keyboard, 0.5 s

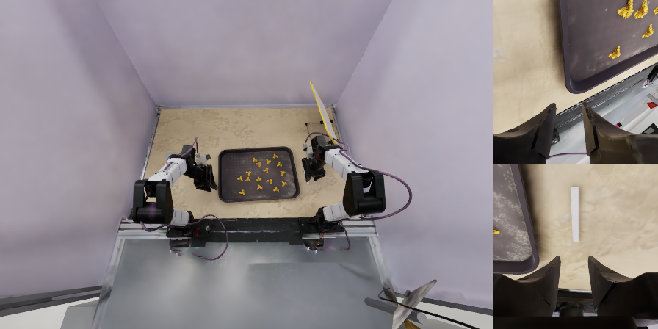R 321 906 385, -2 99 11, 99 0 15, 36. L -166 894 330, 53 85 1, 85 -53 6, 35. Camera 962, 0 89 45, 100 0 0

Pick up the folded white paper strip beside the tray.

R> a2 f22 w19 q1 L> d13 f25 w1 x5
